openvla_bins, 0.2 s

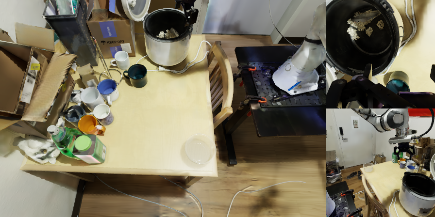R 79 -391 796, -11 23 97, 42 89 -17, 84. Camera 887, 0 -45 -89

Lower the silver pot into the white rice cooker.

done
